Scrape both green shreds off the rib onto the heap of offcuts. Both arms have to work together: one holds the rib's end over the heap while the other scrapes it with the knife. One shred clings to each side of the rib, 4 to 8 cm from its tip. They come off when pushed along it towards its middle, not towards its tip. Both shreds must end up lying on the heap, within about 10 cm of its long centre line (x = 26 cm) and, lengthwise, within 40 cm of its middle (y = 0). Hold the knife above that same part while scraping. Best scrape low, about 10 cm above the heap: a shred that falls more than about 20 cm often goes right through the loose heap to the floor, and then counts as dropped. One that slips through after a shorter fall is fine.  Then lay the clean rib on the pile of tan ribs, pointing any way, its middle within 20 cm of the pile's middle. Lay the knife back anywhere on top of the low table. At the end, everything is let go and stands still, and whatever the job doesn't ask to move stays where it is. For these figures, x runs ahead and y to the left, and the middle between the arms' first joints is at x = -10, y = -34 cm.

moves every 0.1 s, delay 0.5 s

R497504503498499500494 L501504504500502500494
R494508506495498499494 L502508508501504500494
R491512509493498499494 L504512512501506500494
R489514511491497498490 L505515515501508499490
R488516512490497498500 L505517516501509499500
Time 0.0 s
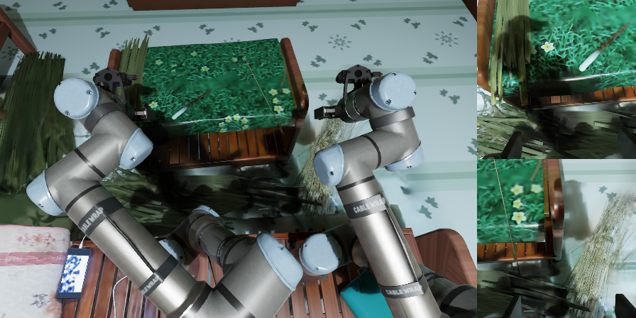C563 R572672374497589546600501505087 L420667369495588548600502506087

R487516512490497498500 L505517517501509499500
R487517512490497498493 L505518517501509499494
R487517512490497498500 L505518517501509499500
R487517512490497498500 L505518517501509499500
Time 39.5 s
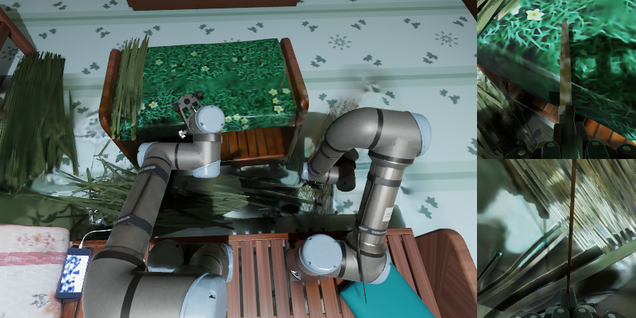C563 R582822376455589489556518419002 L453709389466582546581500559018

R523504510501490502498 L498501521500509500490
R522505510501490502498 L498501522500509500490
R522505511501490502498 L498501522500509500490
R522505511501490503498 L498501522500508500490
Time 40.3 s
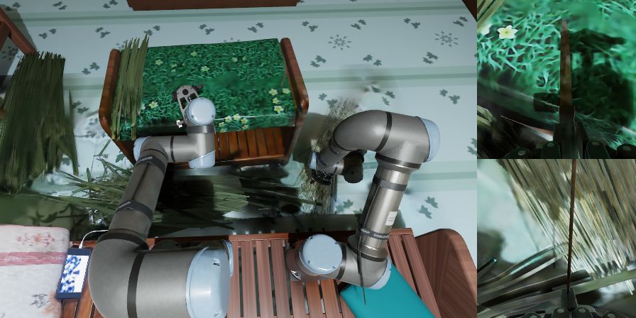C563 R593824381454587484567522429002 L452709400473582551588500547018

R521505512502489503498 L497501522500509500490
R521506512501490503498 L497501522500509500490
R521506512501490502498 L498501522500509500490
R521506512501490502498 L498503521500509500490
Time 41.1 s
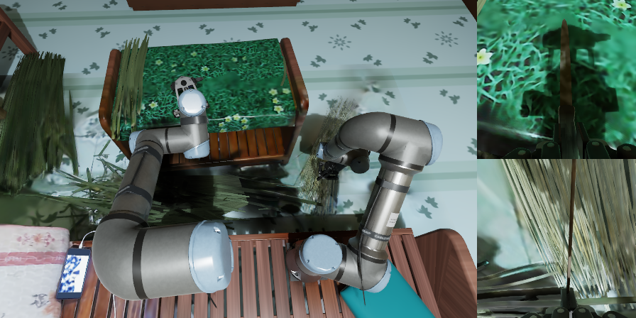C563 R602826387453585478576527441002 L451710410480582554594500535018

R520508512501489503498 L498506520500509500490
R516506510501492502498 L498505515500507500490
R513509509501494502498 L498507513500505500490
R511511508501496501498 L498508512
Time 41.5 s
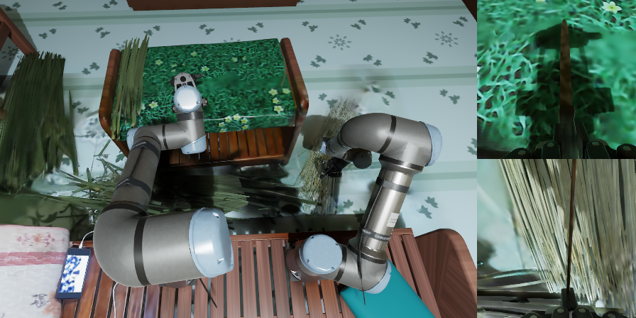C563 R608827390453585474581530449002 L450711415485582555596500527017

R509513507500497501498 L498510511
R509514506 L498510511
R508514506500498501498 L498510510
R507513506 L498510509
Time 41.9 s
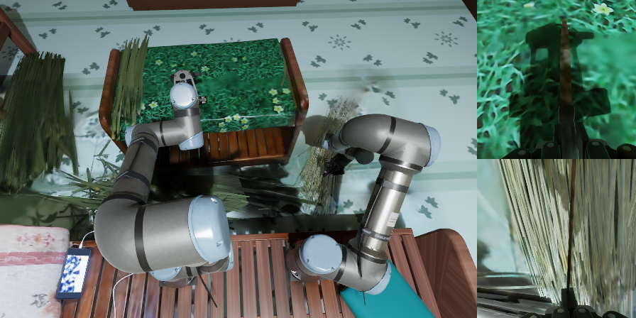C563 R612829393453584471584532457002 L450712420489582556598500520018

R506512505500498501498 L498509508
R506511505 L498508507
R505510504500498500498 L499507507
R505510504 L499506506
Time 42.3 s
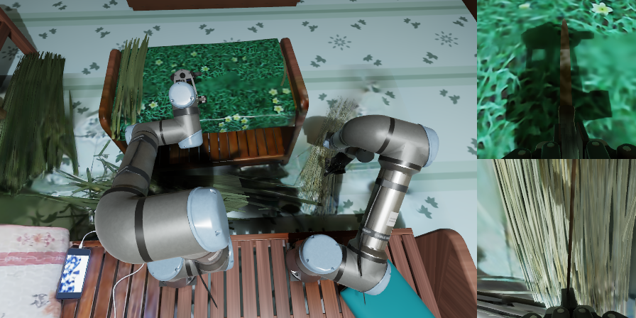C563 R614832395453583470585533459002 L449715423490582557598500518018

R505509503 L499506506
R504508503 L499505505
R504507503501499500498 L499505504
R503506502 L499504504
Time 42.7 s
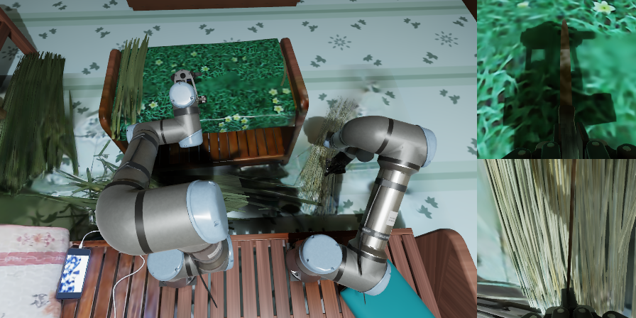C563 R616834396453583470585534461002 L449717425490582557598500518018

R503506502 L499504503
R503505502 L499503503
R502505502 L499503502
R502505501 L499502502
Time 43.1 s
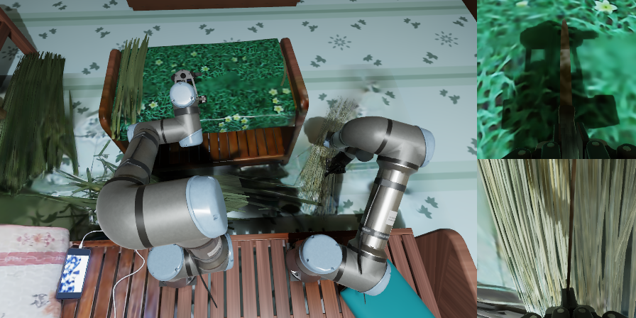C563 R617836397454583469586534462002 L449719426490582557598500518018

R501505501 L500502502
R501505501 L500502502
R501505501 L500503502
R501505501 L499503502
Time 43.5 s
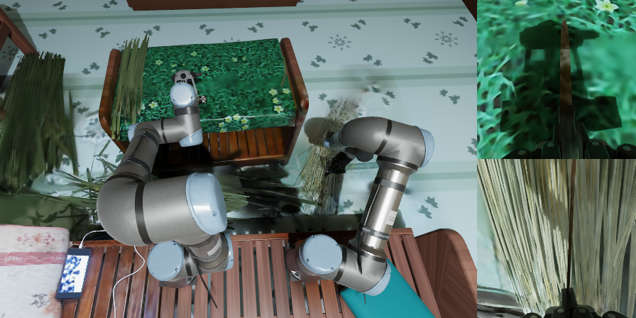C563 R617838398454583470586534462002 L448720427490582557598500518018

R501505501 L499503501
R501505501 L499503501
R501505501 L499503501
R501505501 L499503501
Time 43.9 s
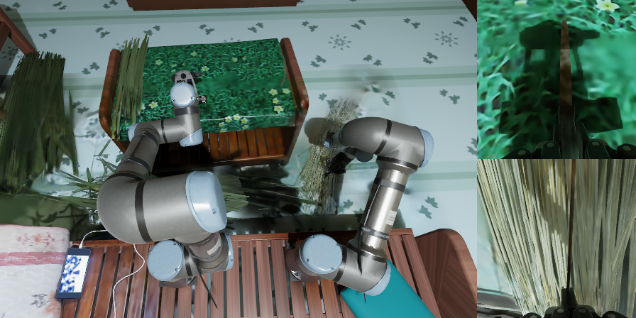C563 R617838398454583470586534462002 L448720428490582557598500518018

R501504501 L499503501
R501503501 L500502500
R501502501 L500502500
R501502501
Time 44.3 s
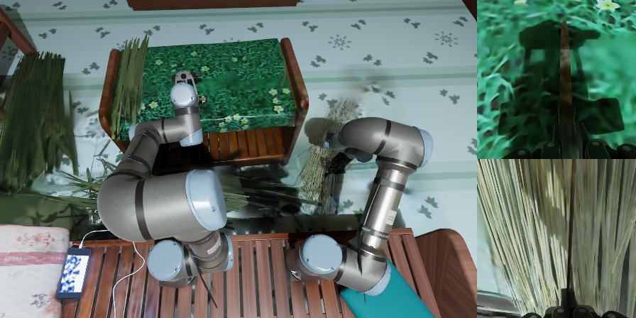C563 R617839398454583470586534462002 L448721428490582557598500518017

hold
hold
hold
R500500500500499500514 L500500500500500500523
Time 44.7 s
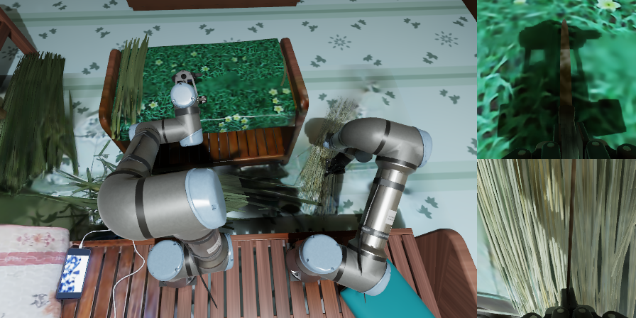C563 R618840398454583470586534462002 L448722428490582557598500518017

R500499500500499500514 L500500500500500500523
R500499500500499500514 L500500500500500500523
R500499499499500500514 L500500500500500500523
R499499500499500500505 L500500500500500500516
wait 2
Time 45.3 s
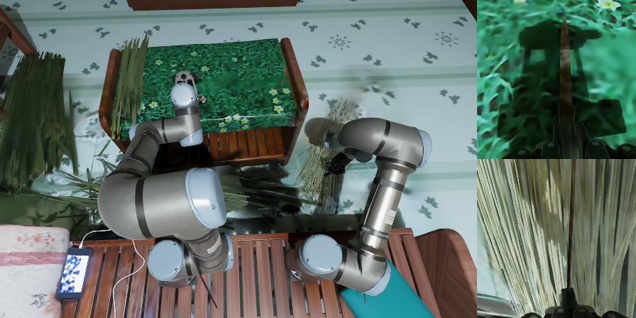C563 R618841399454583470586534463002 L448722429490582557598500518017

hold
hold
hold
hold
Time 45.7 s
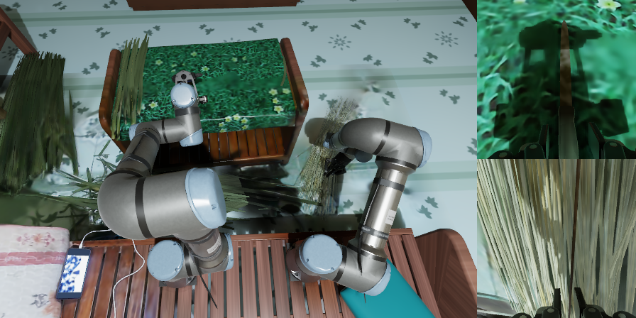C563 R618841398454583469586534463016 L448722429490582557598500518040

hold
R512480507501500500517 L501478488
R524459514501500500517 L503457476
R535440521501500500540 L505436464500500500532
R543426526501500500540 L506422457500500500532
R535440521500500500540 L505436465500500500540
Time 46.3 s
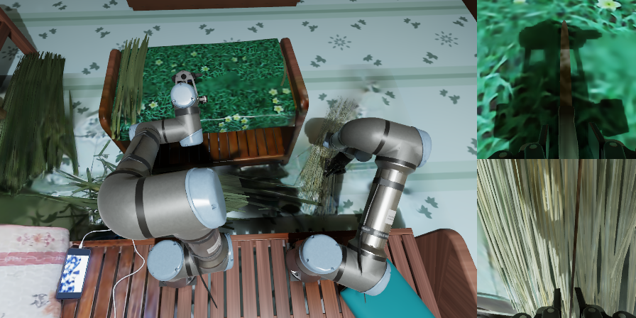C563 R618841398454583469586534463016 L448722429490582557598500518040

R531446518500500500540 L505443469500500500540
R527452515500500500540 L504450472500500500534
R520465511500500500532 L503463480500500500518
R514476508500500500524 L502474486500500500509
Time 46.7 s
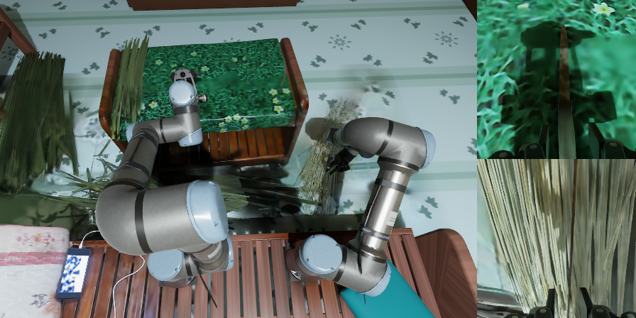C563 R622833401454583469586534463030 L449714424490582556598500518040

R508485504500500500517 L501484492501500500507
R504492502500500500507 L501491496
R503495501 L500495499
R502497501 L500497500
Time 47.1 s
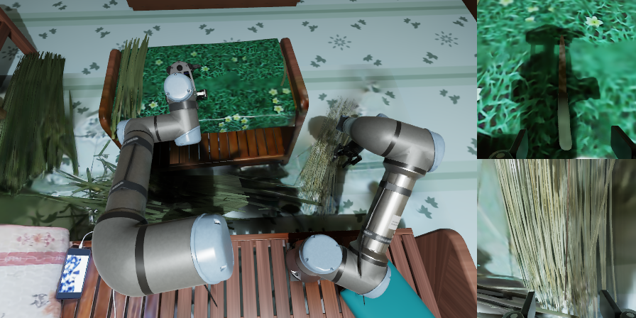C563 R629821406454583469586534463064 L450701417490582556598500518078

R501498501
hold
hold
hold
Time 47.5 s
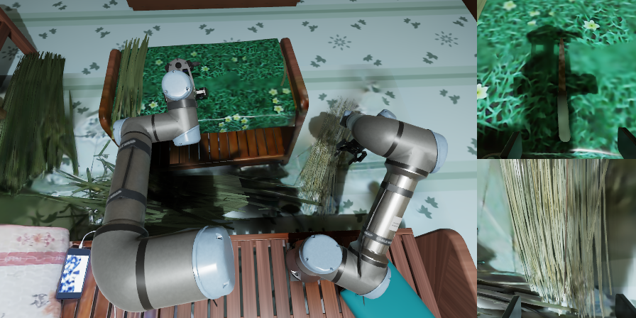C563 R632815408454583469586534462088 L451695413490582556598500518087

hold
hold
hold
hold
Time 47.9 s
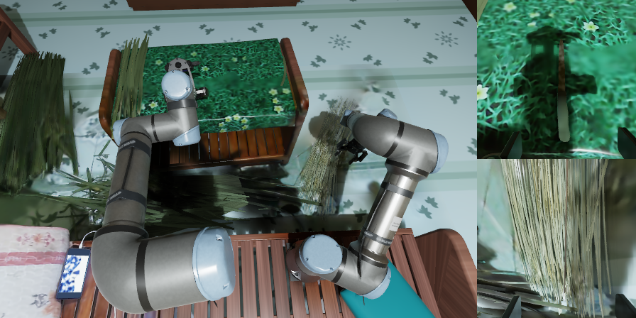C563 R632815408454583469586534462088 L451694413490582557598500518087

hold
hold
hold
hold
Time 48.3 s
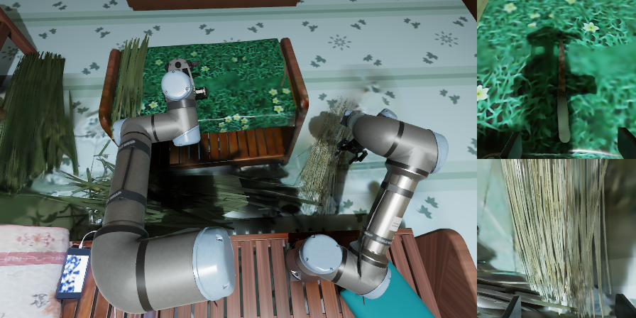C563 R632814408454583469586534462088 L451694413490582557598499518087

hold
hold
hold
hold
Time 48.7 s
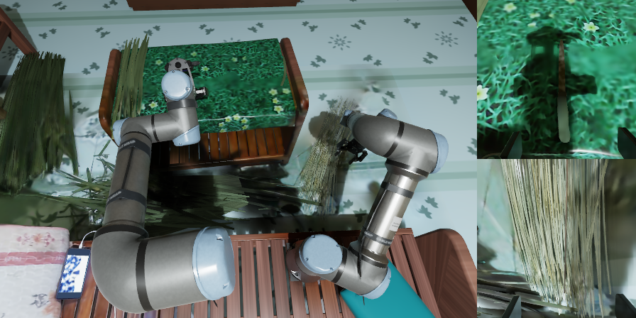C563 R632815408454583469586534463088 L451694413490582557598499518087

done
